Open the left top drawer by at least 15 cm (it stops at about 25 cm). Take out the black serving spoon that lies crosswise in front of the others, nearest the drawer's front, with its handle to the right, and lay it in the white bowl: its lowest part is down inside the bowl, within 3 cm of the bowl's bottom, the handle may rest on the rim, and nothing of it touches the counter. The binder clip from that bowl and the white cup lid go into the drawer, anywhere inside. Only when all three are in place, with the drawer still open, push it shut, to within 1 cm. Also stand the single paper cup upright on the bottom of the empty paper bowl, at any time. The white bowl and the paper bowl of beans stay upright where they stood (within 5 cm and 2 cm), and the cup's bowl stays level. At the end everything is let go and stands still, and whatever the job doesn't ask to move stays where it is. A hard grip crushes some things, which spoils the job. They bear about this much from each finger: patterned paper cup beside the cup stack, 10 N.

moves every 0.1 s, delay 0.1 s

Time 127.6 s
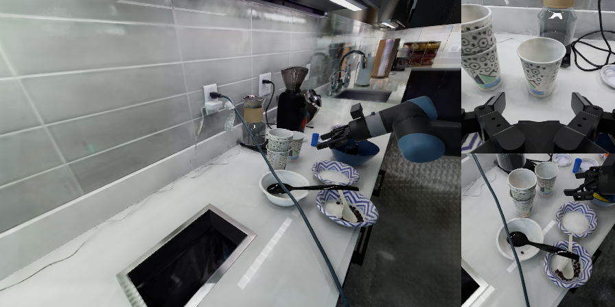C528 R578581415428552545553500585085

R480510516
R490505507
R496502503
R498501502
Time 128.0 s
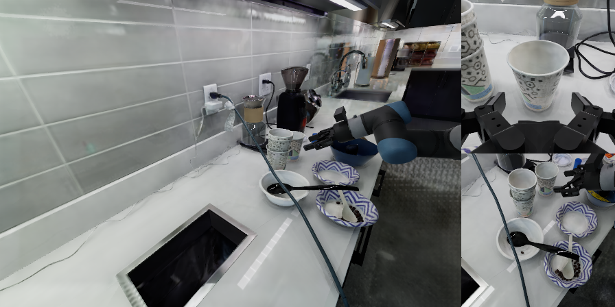C528 R571584420427552544552500585085

hold
hold
hold
hold
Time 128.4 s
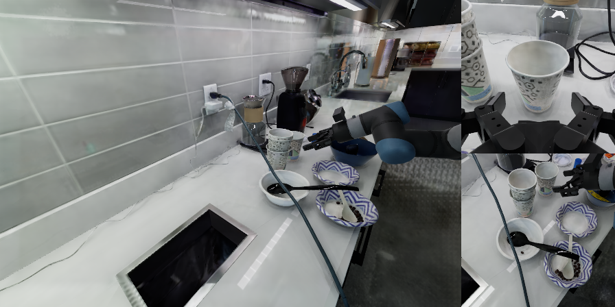C528 R571585421427552544552500585085

hold
R496503502
R492506504
R488509507
R487510508
R485511509
R484511510
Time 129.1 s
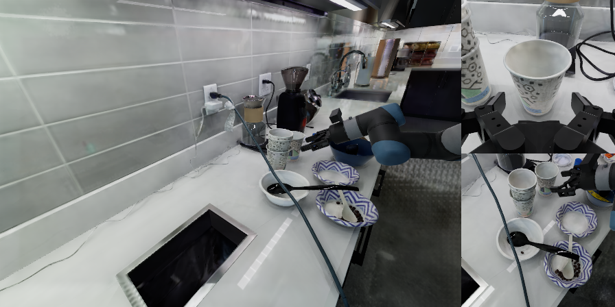C528 R569586422427552544552500585085

R483512510
R485511509
R484511509
R484512509
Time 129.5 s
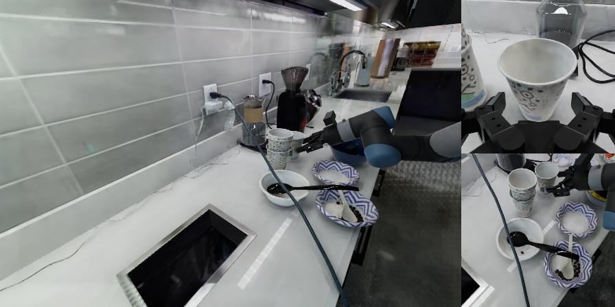C528 R565589424427552544552500585085

R487510508
R488509507
R490507506
R493502505500500500493
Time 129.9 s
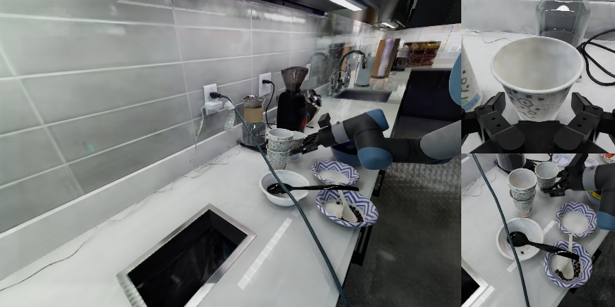C528 R562592427427552544552500585085

R495497503500500500493
R497489502500500500493
R498483501
R499478500
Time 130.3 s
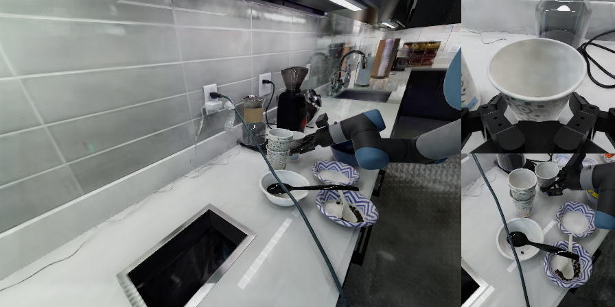C528 R560592428427552544552500585079

R499474500
R500467500
R500460500
R500455500
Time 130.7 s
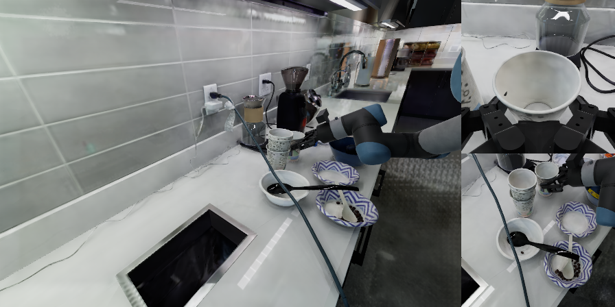C528 R560587428427552544552501585078

R500452500
R500455500
R500460500
R500470500
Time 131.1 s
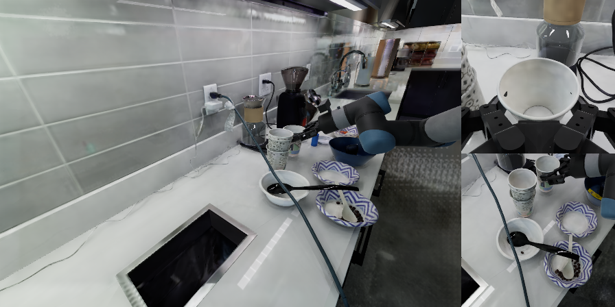C528 R560577428427552544552501585078

R500479500
R500486500
R500490500
R500493500
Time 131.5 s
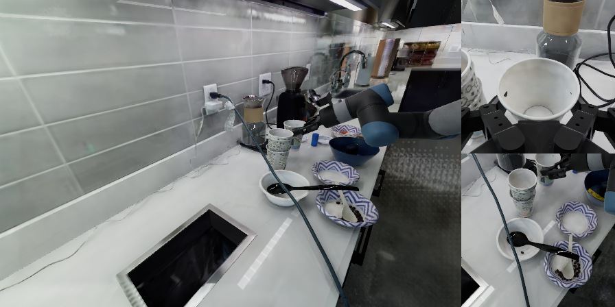C528 R560572428427552544552501585078

R500496500
hold
hold
R500502500
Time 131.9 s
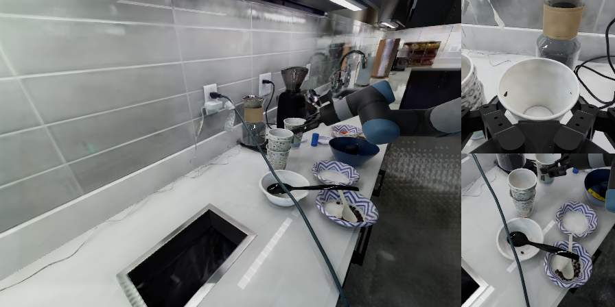C528 R560570428427552544552500585078

R500502500
R500502500
R500502500
R500503500
R500503500
R500503500
R500503499
R500503499
R500502499
hold
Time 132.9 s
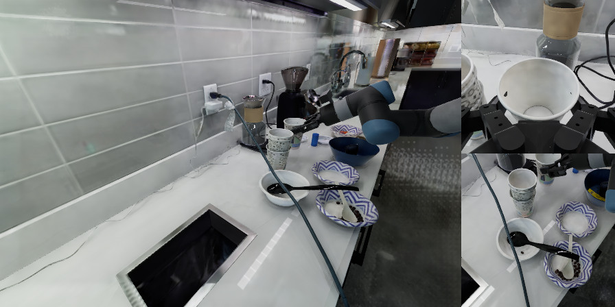C528 R560570428427552544552500585078

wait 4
R504500497
R515500487500502500500
R530499471500505500500
R545498452501508500500
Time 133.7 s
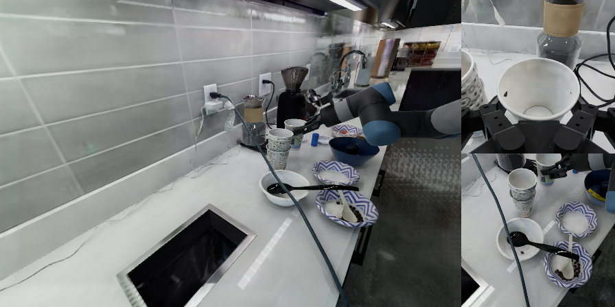C528 R561571427427552544552501585078

R556497434501511500500
R561498419501513500500
R559500410501514500500
R552501408501513500500
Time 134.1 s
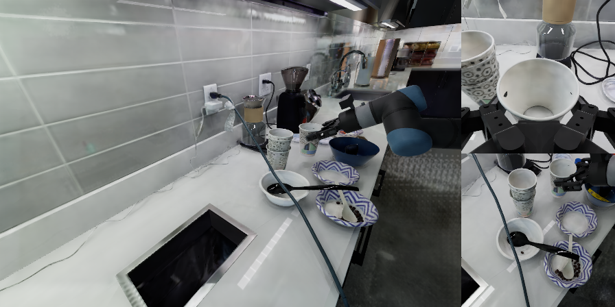C528 R573572412431552550559501581078

R542502415501512500500
R530501433501509500500
R518500455501506500500
R510498473501503500500
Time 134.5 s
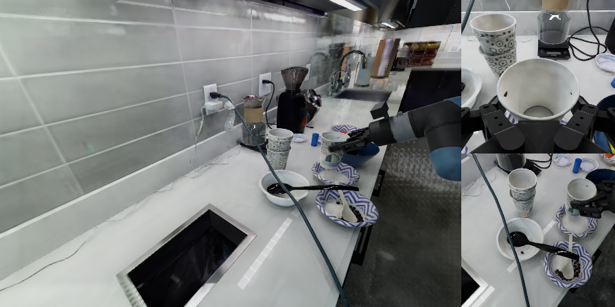C528 R584574392436552557567501574078

R505497486
R503496494
R502496498
R501496499
